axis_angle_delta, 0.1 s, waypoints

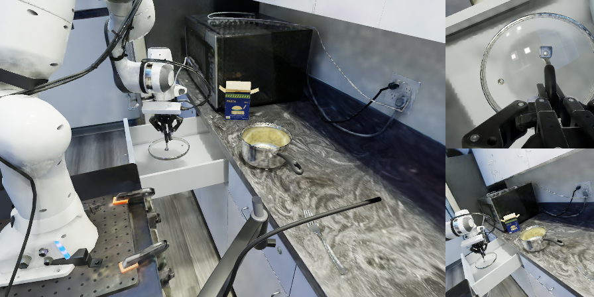R 344 433 5, -1 -1 -100, -91 41 1, 13. Camera 180 -556 582, 32 78 -54, 93 -38 0

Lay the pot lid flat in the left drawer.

position: 0.0 -0.2 -4.5; rotation: 0.78 -0.62 -0.03 0.9; gripper: 0.1
